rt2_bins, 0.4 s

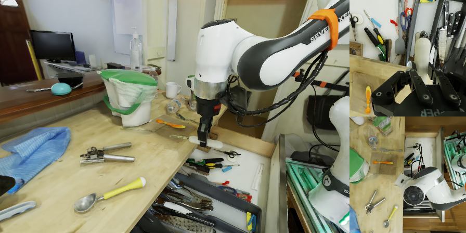R 474 47 91, -4 -9 -99, 9 99 -10, 29. Camera 470 524 410, 20 -87 -45, -97 -25 5

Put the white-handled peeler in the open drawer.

0 83 146 73 128 129 112 255
